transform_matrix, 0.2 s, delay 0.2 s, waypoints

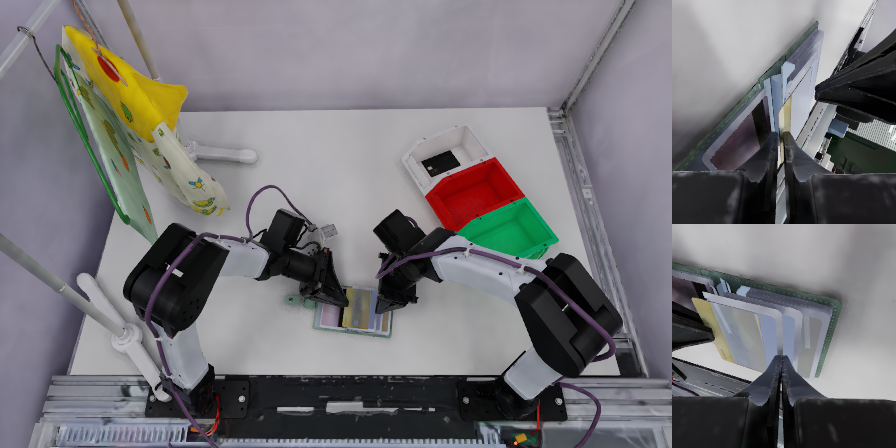R 182 -57 33, 3 35 -94, -12 -93 -35, 0. L 198 21 26, -14 -85 -51, -7 -50 86, 3. Camera -134 2 972, 48 3 -88, 1 -100 -3
right matrix: 0.993 -0.116 0.029 0.182 -0.119 -0.930 0.349 -0.057 -0.014 -0.350 -0.937 0.033; gripper: 0.000
left matrix: 0.987 -0.075 -0.143 0.198 -0.161 -0.504 -0.849 0.021 -0.009 0.861 -0.509 0.026; gripper: 0.003

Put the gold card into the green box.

right matrix: 0.992 -0.120 0.037 0.182 -0.126 -0.936 0.327 -0.059 -0.004 -0.330 -0.944 0.027
left matrix: 0.988 -0.077 -0.130 0.200 -0.151 -0.494 -0.856 0.029 0.001 0.866 -0.500 0.032; gripper: 0.000
